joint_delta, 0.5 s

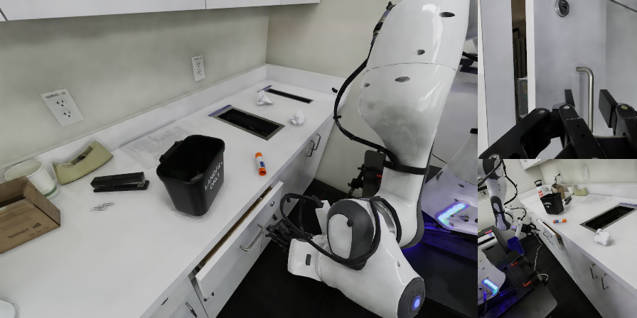R joints 14 46 38 -124 -100 107 54, 440 309 -64, 67 -38 -63, -63 15 -76, 32. Camera 394 622 487, 35 -68 -65, -89 -46 0

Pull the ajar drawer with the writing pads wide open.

R541568471572482473502501
